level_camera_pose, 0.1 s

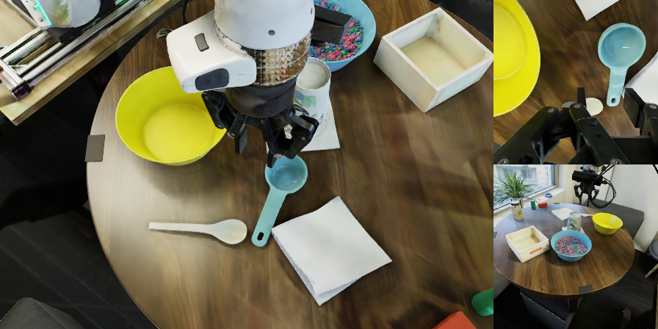R 12 495 272, -1 100 -8, 89 -2 -46, 43. Camera 615, 0 89 45, 100 0 0
R503624318499600492589498454043

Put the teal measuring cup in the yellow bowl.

R507629310497600493590500457044
